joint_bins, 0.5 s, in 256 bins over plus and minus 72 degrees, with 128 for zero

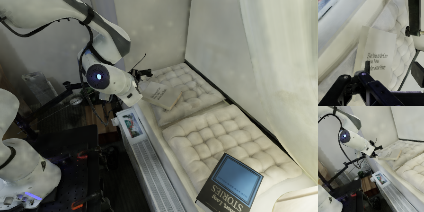R joints -9 -6 38 -149 111 156 -45, 446 266 188, 42 63 -65, 31 58 76, 64. Camera 369 -366 688, 19 69 -70, 96 -26 0

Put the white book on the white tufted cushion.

127 132 125 126 150 115 108 160
